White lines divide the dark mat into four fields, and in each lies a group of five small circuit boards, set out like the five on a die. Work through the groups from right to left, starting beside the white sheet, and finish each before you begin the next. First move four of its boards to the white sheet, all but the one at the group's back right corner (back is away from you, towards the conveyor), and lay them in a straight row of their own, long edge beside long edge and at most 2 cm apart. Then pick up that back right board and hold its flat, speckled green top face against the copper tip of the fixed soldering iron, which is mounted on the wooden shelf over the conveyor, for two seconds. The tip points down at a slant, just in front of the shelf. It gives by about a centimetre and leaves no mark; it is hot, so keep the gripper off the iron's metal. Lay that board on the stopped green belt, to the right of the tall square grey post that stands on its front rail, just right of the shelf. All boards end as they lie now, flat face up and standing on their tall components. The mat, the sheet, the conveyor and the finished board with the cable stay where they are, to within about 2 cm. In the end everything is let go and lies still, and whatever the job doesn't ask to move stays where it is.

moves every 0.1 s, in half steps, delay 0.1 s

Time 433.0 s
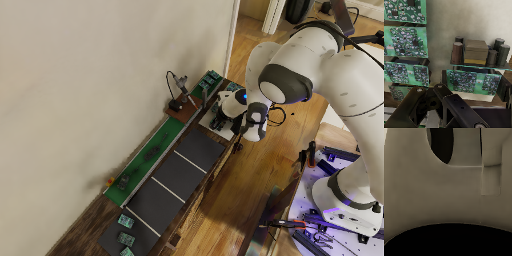C559 R529746405477593528444510418061e564594350

R507498493
R507500493
R507500493
R505498497
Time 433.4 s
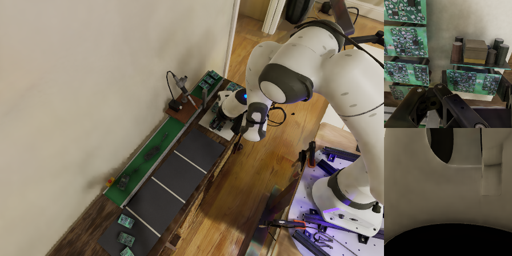C559 R529746405477593528443510418061e564594349

hold
hold
hold
hold
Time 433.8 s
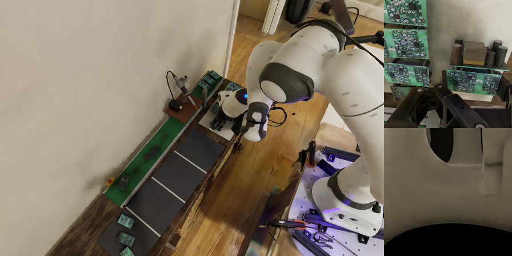C559 R530745405477593528443510418061e564593349

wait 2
R492500503
R485498508
R474498514
R465496521
R464498525
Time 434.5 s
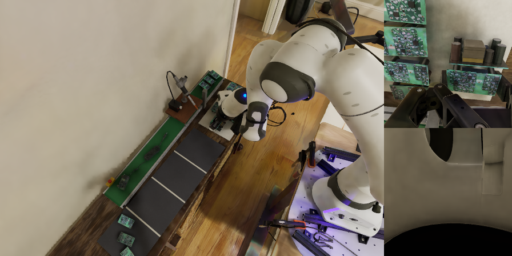C559 R529745405478594527443511418061e564593349

R466502527
R470506528
R474508527
R474508525
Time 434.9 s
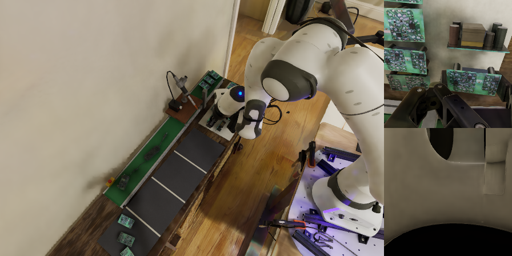C559 R526744407478594528443511419061e565592349

R474512525
R473514522
R477514521
R479516517
